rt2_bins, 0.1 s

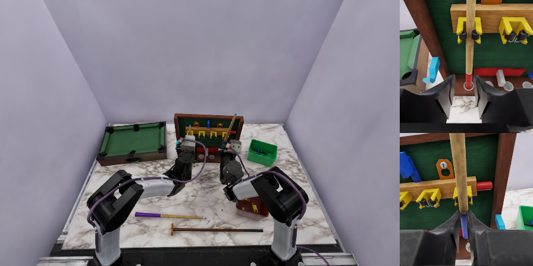R 459 -140 182, 97 -9 22, -7 -99 -8, 14. L 456 36 143, 99 -5 -10, -5 -100 -1, 31. Camera -96 -5 840, 68 -2 -73, -2 -100 1

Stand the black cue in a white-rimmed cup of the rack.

0 128 128 127 127 128 128 255 119 130 125 129 137 127 165
